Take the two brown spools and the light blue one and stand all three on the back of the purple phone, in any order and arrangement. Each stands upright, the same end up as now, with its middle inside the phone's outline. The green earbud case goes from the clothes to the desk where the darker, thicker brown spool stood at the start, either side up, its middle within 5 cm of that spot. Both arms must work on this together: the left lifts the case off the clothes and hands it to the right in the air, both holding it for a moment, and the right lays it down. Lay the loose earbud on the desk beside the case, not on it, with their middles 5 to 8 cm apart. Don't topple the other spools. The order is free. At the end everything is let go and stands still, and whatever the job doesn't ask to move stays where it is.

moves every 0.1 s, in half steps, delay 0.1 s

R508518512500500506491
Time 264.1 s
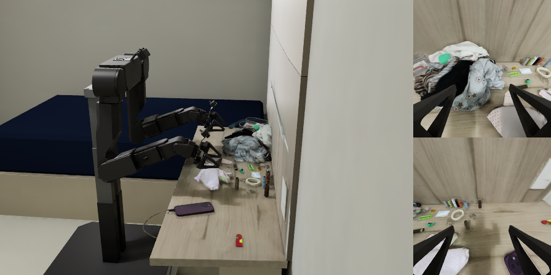C520 R510670633593536490488501401099e393682636 L520671750592537491490500401100e405682772

R517532523501500510491 L501504504
R526562543503498519476 L501502504
R538574557505498522482
R541578560504498523474
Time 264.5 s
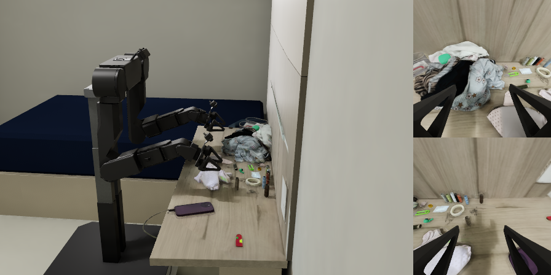C520 R512677637589544489488500401075e396683638 L520671750592537491490500401100e405682772

R538576557504498523485
R531560545503498519484
R524546535502498514493e533498501
R514522520501498507500e520498493
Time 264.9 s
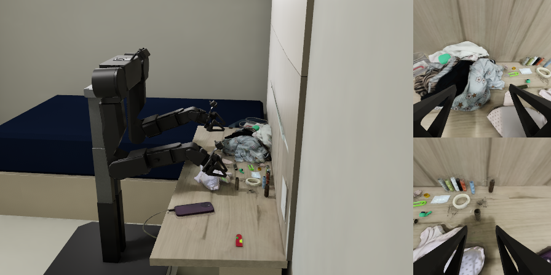C520 R518690646582556490488500401048e403683644 L520671750592537491490500401100e405682772

R510508512
R506500498
R505498496
R506498498
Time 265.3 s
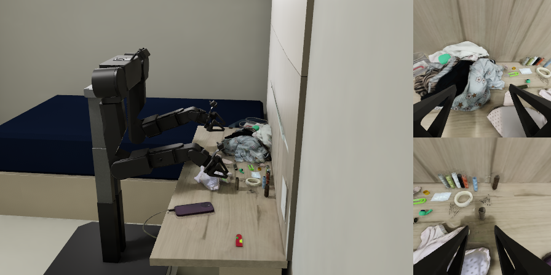C520 R519693648581558491489500401046e405683644 L520671750592537491490500401100e405682772

R506498498
R503498497
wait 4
R519510497
R536522496
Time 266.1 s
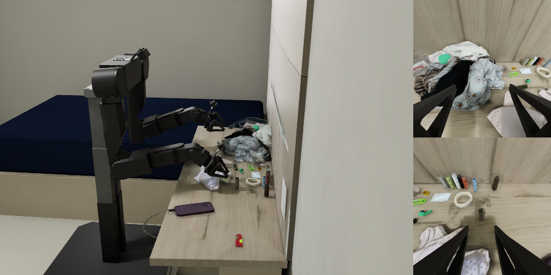C520 R520693648581558491489500401046e406683643 L520671750592537491490500401100e405682772

R546530492
R543534495
R532532494
R522526495e523494480
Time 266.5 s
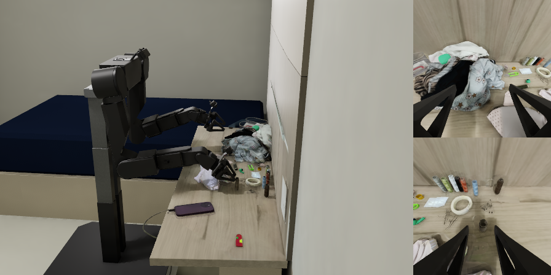C520 R528697648582557491490499401046e412682642 L520671750592537491490500401100e405682772

R519522494e520494480
R519518494
R511514504
R504508507
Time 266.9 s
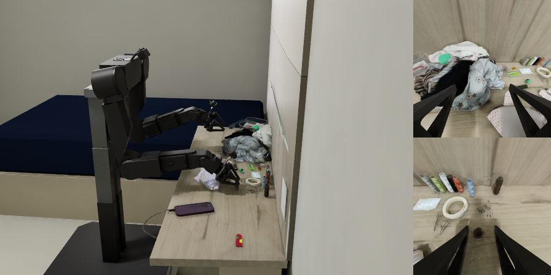C520 R532700645581558490489499401046e416681640 L520671750592537491490500401100e405682772

R501504507
R499502508
R501500507
R501500507
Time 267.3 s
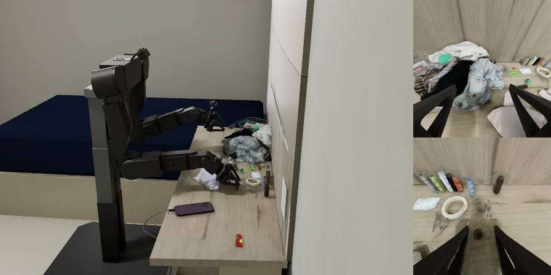C520 R532701646581558490489499401046e416681640 L520671750592537491490500401100e405682772

R501500504
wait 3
R500500500500500500460
R500500500500500500460
R500500500500500500469
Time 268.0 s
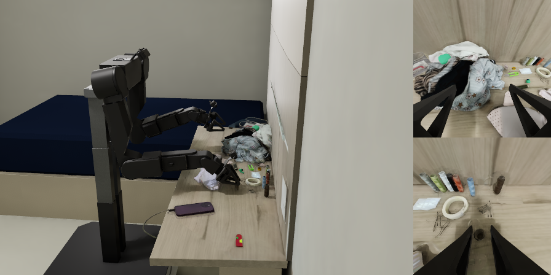C520 R532701646581558491489499401024e417681640 L520671750592537491490500401100e405682772

R500500500500500500486
R500500500500500500486
R500500500500500500486
R496472501
R493444501
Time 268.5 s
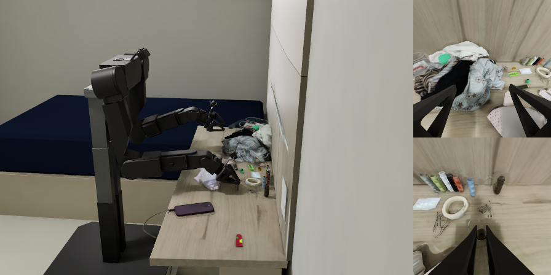C520 R532701646580559491489499401015e416681639 L520671750592537490490500401100e405682772

R469416476
R448402452499500493490
R423434416498502491490
R408476389498504494490
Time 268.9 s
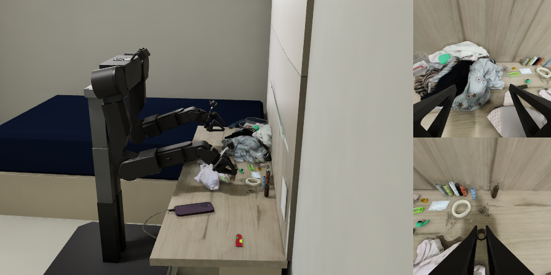C520 R526688643580559494491501400015e412680636 L520671750592537490490500401100e405682772

R399500381
R401494385496504498490
R405486389495504497490
R405488392495504497490
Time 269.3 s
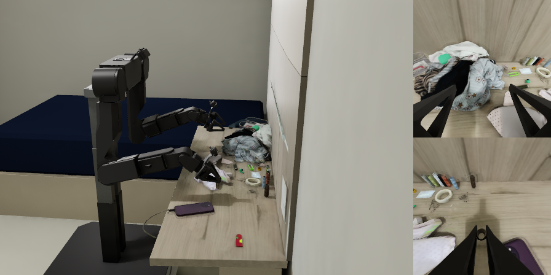C520 R508688623580559493491502400015e394678623 L520671750592537490490500401100e405682772

R413504401
R419516409
R448538442
R469556464
